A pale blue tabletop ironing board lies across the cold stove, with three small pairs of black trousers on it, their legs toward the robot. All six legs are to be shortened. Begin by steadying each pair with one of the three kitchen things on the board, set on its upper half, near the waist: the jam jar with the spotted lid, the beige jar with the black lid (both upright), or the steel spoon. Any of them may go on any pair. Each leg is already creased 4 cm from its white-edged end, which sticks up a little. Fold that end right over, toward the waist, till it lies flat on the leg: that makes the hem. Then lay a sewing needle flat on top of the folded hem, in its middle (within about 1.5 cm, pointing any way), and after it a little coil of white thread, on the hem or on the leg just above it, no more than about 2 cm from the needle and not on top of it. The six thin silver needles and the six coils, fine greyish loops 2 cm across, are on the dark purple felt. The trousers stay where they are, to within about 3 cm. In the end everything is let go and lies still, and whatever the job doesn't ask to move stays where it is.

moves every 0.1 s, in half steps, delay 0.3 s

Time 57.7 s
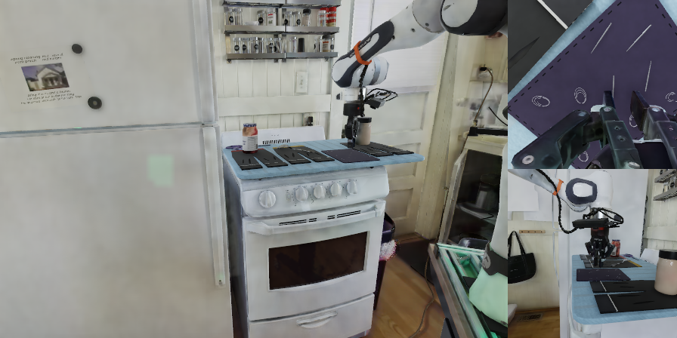C517 R595557508500600500446500416022e620462394

hold
hold
hold
hold
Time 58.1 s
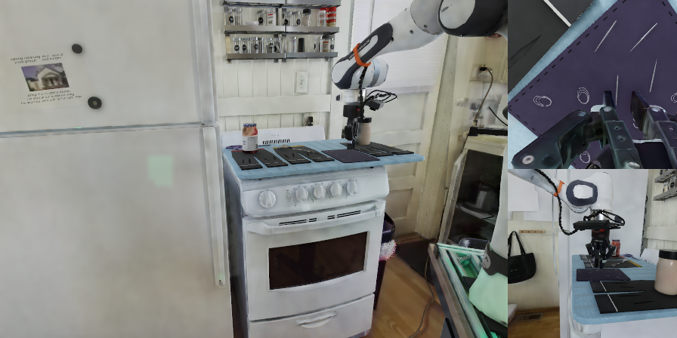C517 R595558509500600500447500415022e619463394

R500506500
R500516500
R500526500
R500534500
R500538498
R500538498
R500534498
R502530498
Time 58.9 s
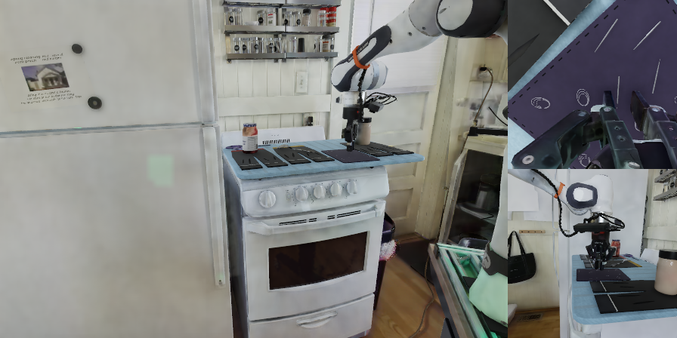C517 R594561509500600500447500415022e618463395

R502526498
R502524498
R502524498
R502524498
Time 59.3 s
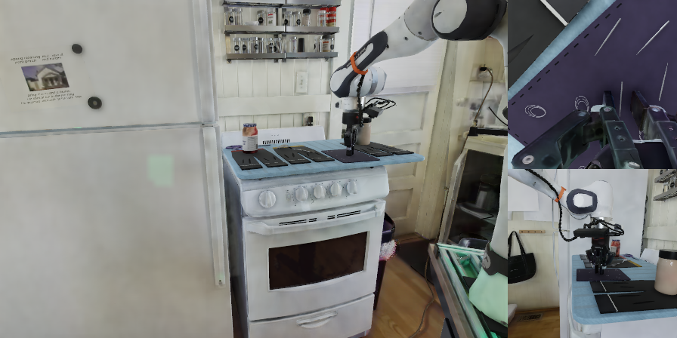C517 R594565509500600500447500415022e617464396

R502522498500498498478
R502520498500498498478
R500518496500498498481
R497518492498500498490
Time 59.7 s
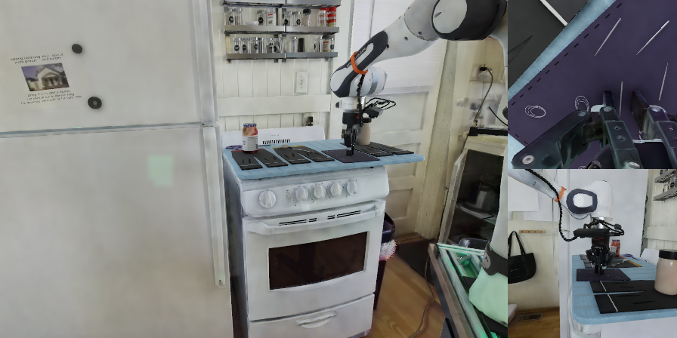C517 R594565509499600500447500415019e617464396

R497506490
R497494488
R497464488
R497436488
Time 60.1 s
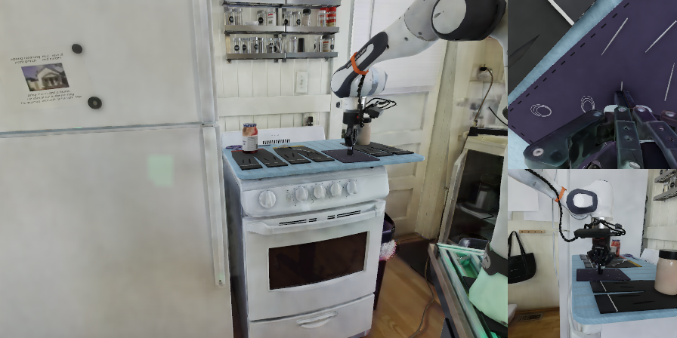C517 R595565510500600501447501415001e617464396

R497426488
R501426486
R505446484
R507468484496502496499
R507482484496502494499
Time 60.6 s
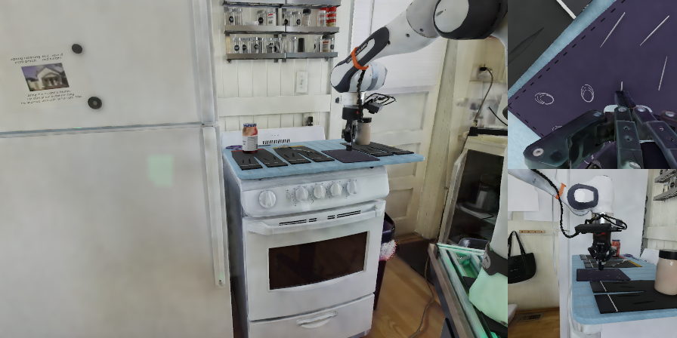C517 R594558511498600501448500415001e618463395

R509490485496502494499
R509490487496502494499
R509490487496502494499
R505490488498502496499
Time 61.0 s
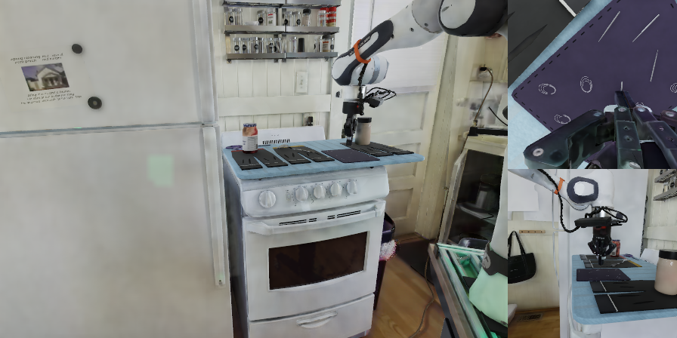C517 R593555510497600501448500414001e620463394

R501492492
R498494494
R500498496
hold
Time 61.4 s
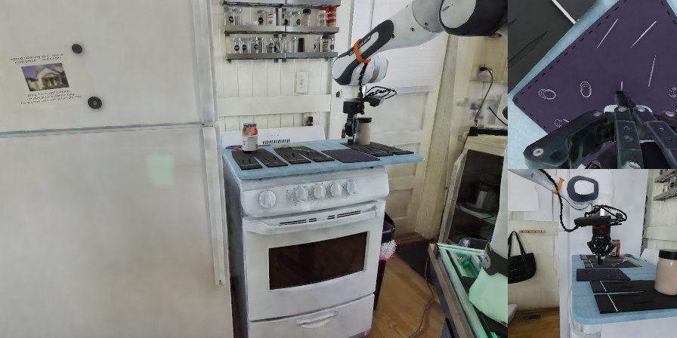C517 R595555509500600500448500415001e620462394

hold
R502504498
R502504498
R502504498
